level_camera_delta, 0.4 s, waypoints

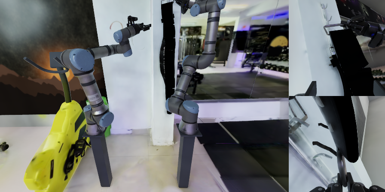R 261 -426 1289, -78 -37 50, -33 -43 -84, 12. L 31 -203 1159, 72 -34 61, 69 25 -68, 88. Camera 1275, -1 35 94, 100 4 0

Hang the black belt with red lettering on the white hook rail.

R500501520500500500488
